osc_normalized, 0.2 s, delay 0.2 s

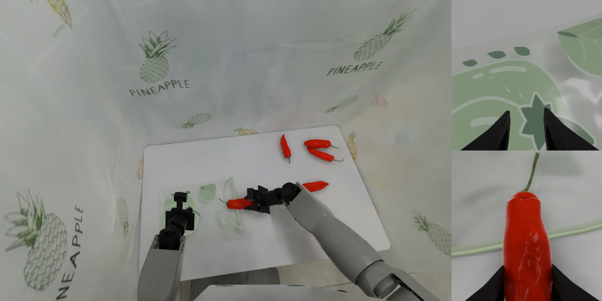R 407 -32 37, 0 74 -67, 100 -1 -1, 38. L 370 214 84, 62 -5 -78, -8 -100 0, 31. Base. Camera 162 58 964, 47 0 -88, 0 -100 0

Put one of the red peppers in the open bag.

[-0.014, 0.196, -0.014, 0.000, 0.000, 0.000, 1.00, -0.001, 0.002, 0.000, 0.000, 0.000, 0.000, 0.32, 0.000, 0.000, 0.000]
